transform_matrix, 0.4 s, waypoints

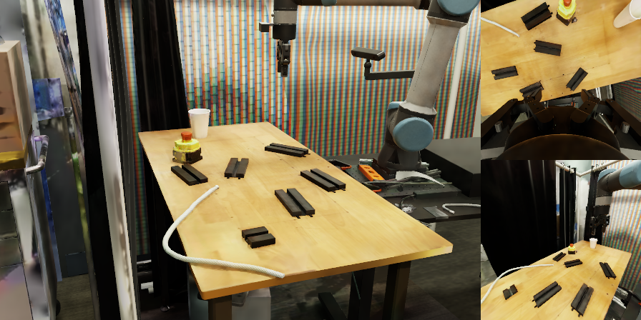R 441 -22 308, 1 -1 -100, -13 -99 1, 85. Camera 836 1434 530, -16 -93 -33, -98 17 0
matrix: 0.991 -0.130 0.012 0.441 -0.130 -0.991 -0.013 -0.022 0.014 0.011 -1.000 0.308; gripper: 0.085

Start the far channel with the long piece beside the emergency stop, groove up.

matrix: 0.935 0.354 0.006 0.533 0.354 -0.935 -0.007 -0.018 0.003 0.009 -1.000 0.278
